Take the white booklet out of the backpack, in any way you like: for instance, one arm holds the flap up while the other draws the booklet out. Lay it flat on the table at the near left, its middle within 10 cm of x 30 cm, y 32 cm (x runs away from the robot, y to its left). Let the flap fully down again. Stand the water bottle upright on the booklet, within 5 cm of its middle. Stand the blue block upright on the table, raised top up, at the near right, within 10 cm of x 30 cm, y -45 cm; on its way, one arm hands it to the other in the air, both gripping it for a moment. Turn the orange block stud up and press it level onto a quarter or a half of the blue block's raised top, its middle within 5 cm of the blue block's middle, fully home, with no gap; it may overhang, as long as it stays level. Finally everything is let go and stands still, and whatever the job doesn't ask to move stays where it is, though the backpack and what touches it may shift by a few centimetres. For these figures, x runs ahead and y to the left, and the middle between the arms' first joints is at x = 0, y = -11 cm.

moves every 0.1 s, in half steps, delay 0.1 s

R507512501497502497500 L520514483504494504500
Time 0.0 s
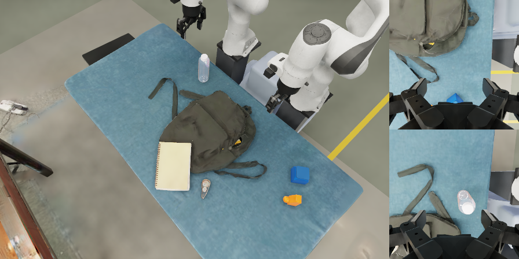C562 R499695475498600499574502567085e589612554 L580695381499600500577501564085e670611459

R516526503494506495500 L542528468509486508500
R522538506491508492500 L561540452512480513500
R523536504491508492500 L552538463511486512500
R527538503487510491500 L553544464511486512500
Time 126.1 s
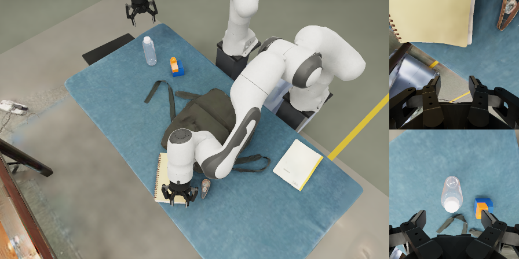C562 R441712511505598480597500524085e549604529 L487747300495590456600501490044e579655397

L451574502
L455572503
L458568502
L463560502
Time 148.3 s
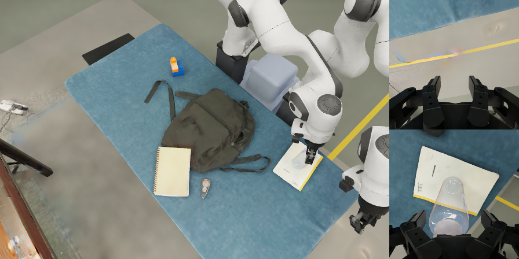C562 R619737349520598492536500593085e559644459 L634702275521588458590500543044e636608410

R482432508
R478418510
R467414522
R459414534
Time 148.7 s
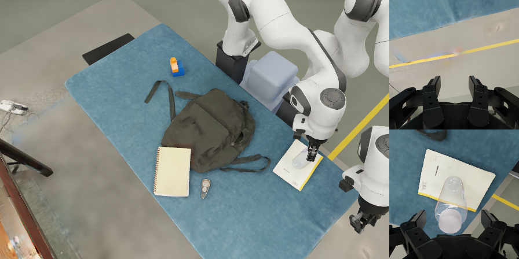C562 R618728349519598492536500593085e558640462 L634702275521588458590500543044e636608410

R442422556
R428430575
R417434590
R412436599
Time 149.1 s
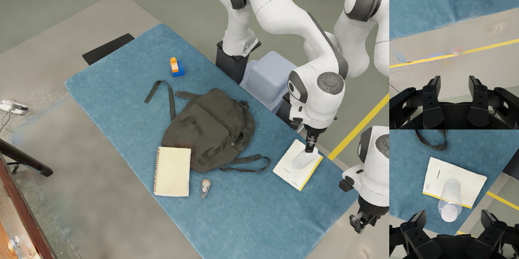C562 R609713355521597492536500593085e554630471 L634702275521588458590500543044e636608410

R435458579
R461480556
R486498533
R504508520
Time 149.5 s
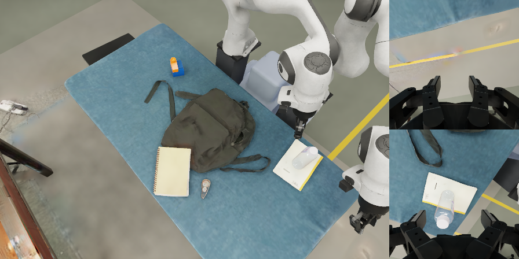C562 R600707363520598492537500593085e551621480 L634702275521588458590500543044e636608410

R506510511
R502506504
hold
R497496495
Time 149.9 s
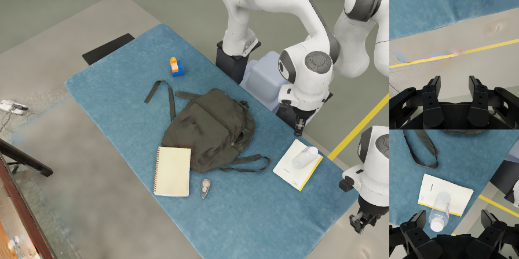C562 R601708366519598494536499593085e551620481 L634702275521588458590500543044e636608410

R500496494
R501498496
hold
hold
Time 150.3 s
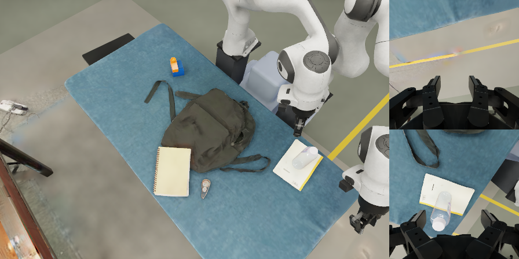C562 R601708365520598493536500593085e551620481 L634702275521588458590500543044e636608410

hold
hold
hold
hold
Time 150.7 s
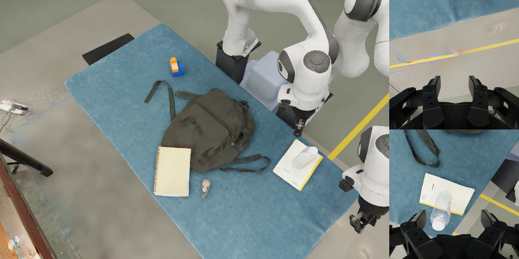C562 R601708365520598493536500593085e551620481 L634702275521588458590500543044e636608410

hold
hold
hold
hold
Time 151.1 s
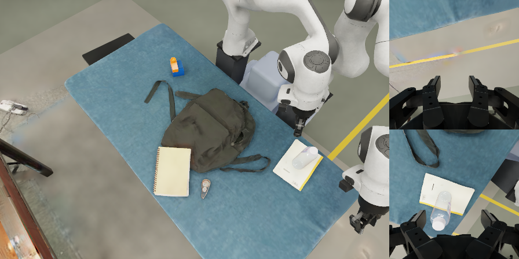C562 R601708365520598493536500593085e551620481 L634702275521588458590500543044e636608410

hold
hold
hold
hold
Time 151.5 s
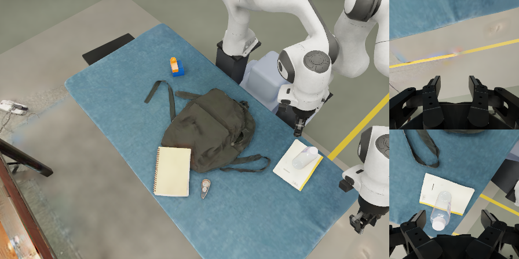C562 R601708365520598493536500593085e551620481 L634702275521588458590500543044e636608410

done
